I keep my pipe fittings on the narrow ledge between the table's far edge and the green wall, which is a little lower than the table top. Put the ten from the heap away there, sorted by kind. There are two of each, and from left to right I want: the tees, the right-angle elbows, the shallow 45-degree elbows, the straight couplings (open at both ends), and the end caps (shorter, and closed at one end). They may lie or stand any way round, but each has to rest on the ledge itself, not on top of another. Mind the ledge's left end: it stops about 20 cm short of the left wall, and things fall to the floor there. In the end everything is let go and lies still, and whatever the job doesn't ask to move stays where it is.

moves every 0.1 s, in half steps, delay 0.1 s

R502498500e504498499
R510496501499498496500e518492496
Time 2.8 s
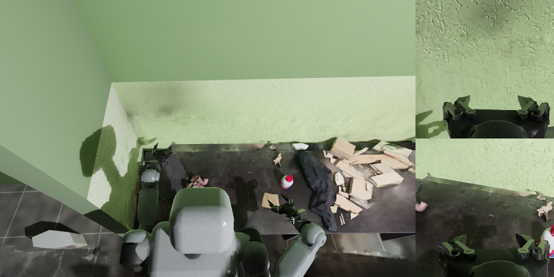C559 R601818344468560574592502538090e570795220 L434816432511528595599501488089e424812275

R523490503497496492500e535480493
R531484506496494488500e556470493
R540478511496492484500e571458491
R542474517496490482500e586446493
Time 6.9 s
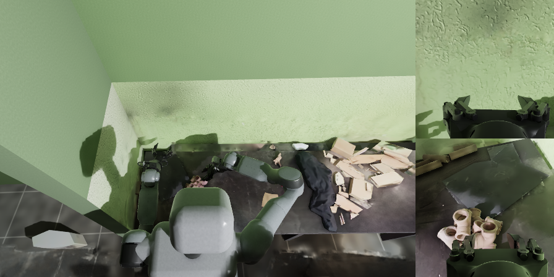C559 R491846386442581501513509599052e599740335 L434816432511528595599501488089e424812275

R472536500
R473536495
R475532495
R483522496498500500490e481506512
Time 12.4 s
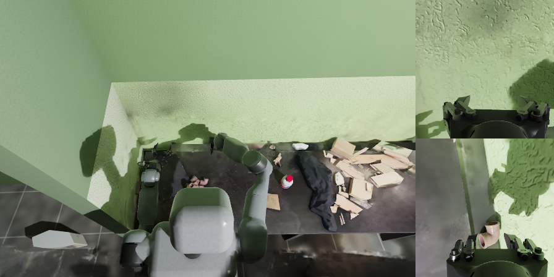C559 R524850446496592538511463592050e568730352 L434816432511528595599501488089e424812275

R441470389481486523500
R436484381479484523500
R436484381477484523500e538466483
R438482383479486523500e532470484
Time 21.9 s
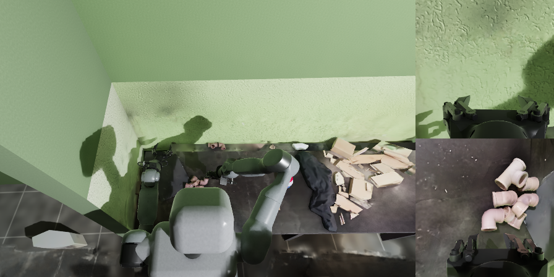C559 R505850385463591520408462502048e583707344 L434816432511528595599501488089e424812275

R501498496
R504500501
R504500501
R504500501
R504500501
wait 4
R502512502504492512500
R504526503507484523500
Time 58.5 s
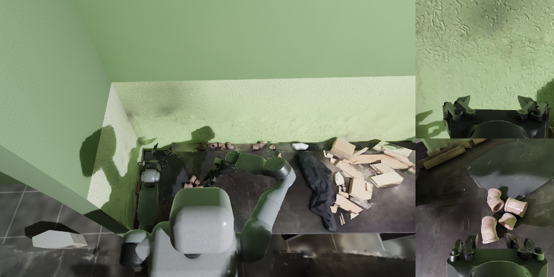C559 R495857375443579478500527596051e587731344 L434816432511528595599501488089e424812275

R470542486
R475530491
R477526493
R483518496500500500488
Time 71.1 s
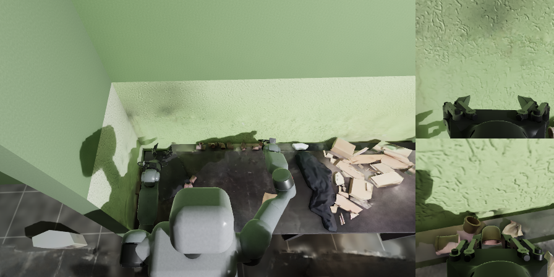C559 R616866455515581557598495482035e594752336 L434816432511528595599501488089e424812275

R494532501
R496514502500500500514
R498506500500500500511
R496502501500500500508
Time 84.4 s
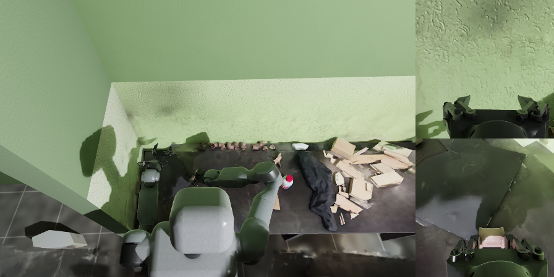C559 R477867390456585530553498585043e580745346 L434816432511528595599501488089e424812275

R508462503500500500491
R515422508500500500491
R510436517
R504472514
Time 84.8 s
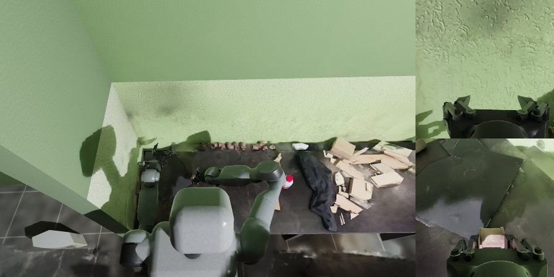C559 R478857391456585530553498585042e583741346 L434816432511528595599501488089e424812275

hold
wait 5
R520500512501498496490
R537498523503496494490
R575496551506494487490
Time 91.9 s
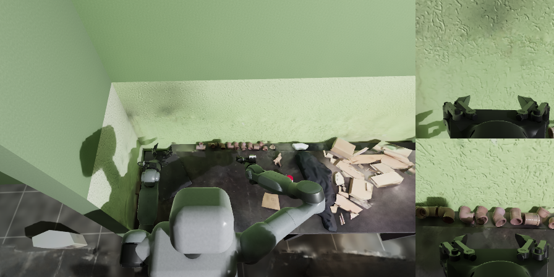C559 R567843426495568573600500507088e617735316 L434816432511528595599501488089e424812275

hold
hold
hold
hold
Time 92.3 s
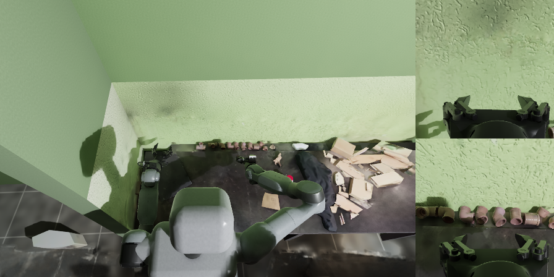C559 R567843426495568573600500507088e617735316 L434816432511528595599501488089e424812275

done
